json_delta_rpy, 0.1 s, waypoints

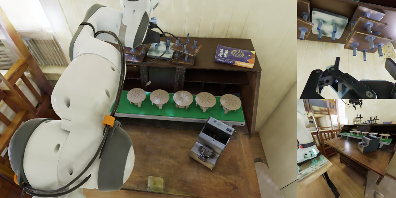R 764 -194 478, 67 -2 -74, 3 100 0, 87. Camera -18 -202 947, 64 -1 -77, -6 -100 -4

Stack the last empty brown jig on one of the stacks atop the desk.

{"done": true}
